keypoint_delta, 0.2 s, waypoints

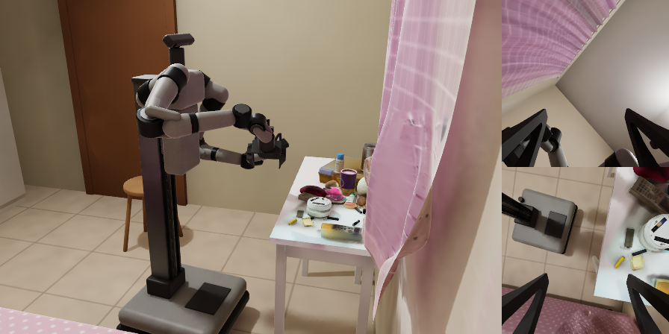R 56 504 1401, 3 91 42, 100 1 -9, 89. L 89 425 1616, 30 -91 -30, -47 -41 78, 89. Base. Camera 728, 0 34 94, 100 0 0

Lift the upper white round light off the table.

R501500500499500500499502500 L501501501500500497500500498 B529505500
